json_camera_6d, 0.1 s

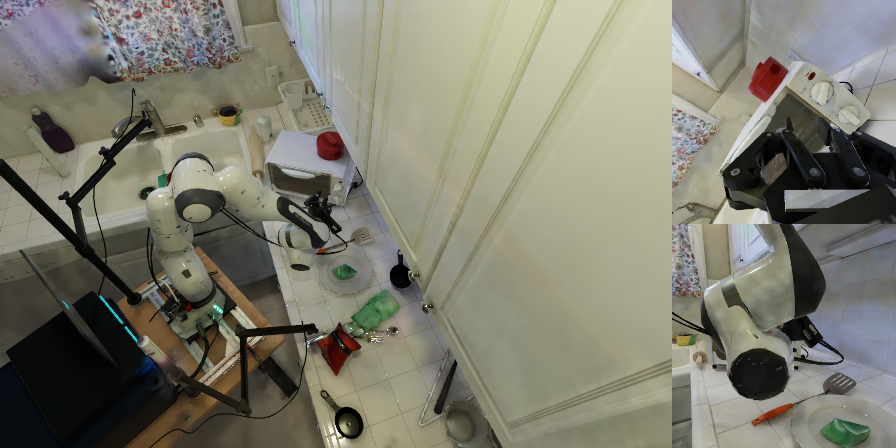R -57 -110 1486, 20 -78 60, 59 58 56, 40. Camera 1290, 0 -59 -81
{"arm": {"position": [-0.057, -0.110, 1.486], "rotation": [0.782, -0.237, -0.577, 0.590, 0.583, 0.559], "gripper": 0.040}}

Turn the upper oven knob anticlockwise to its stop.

{"arm": {"position": [-0.031, -0.104, 1.496], "rotation": [0.818, -0.183, -0.545, 0.531, 0.602, 0.596], "gripper": 0.040}}
